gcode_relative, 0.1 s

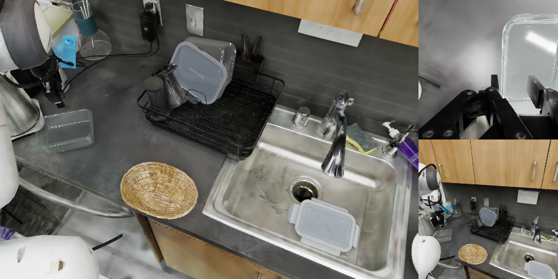R 502 424 242, -7 -6 -100, -81 -58 10, 40. Camera 28 -276 1016, 54 22 -82, 37 -93 0

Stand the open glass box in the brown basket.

G91 G1 X0.0 Y0.0 Z0.0 A0.1 B0.0 C0.0 S40.1
